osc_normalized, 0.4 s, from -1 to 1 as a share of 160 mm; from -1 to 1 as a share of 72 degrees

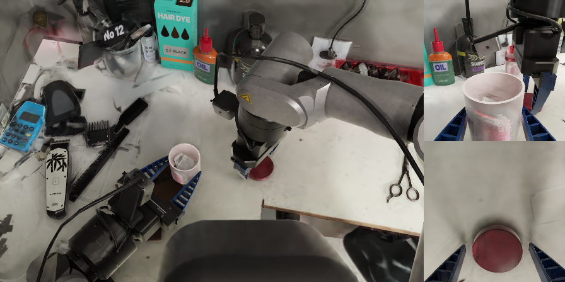R 424 -100 19, 1 0 -100, 73 -69 0, 71. L 381 41 86, 74 -67 0, -67 -74 0, 53. Camera -1 10 857, 49 -2 -87, -2 -100 1

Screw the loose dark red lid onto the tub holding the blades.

[-0.001, -0.001, -0.007, 0.002, 0.004, 0.005, 0.72, 0.000, 0.000, 0.000, 0.000, 0.000, 0.000, 0.78]
